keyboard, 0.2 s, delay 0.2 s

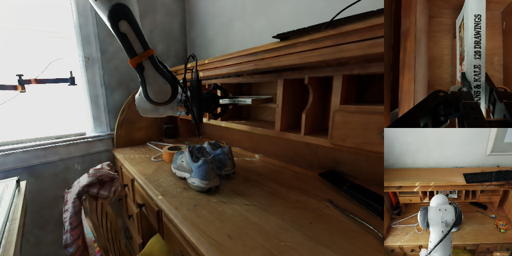R 155 46 692, 98 0 17, 0 100 -1, 18. Camera 298, -1 20 98, 100 4 0

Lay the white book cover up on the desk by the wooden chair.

> a27 r4 s19 x18
